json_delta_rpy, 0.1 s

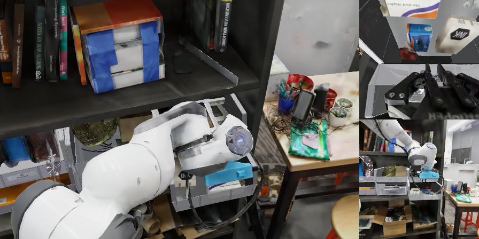R 625 -33 153, 50 41 -76, -63 78 1, 22. Camera -135 -309 1013, 67 33 -67, 44 -90 0

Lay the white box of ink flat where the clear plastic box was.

{"arm": {"position": {"x": -9.7, "y": 0.2, "z": -6.3}, "rotation": {"roll": -0.4, "pitch": 0.3, "yaw": 3.4}, "grip": 0.10}}
